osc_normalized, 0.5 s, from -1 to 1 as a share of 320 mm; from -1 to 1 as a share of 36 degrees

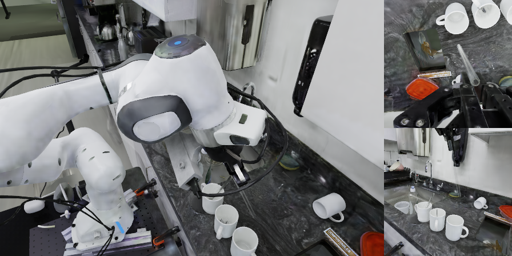R 285 -325 520, 39 -8 -92, 19 98 -1, 9. Camera 17 -608 949, 36 71 -61, 89 -45 1

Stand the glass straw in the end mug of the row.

[-0.032, 0.003, -0.225, -0.023, -0.095, -0.001, 1.00]
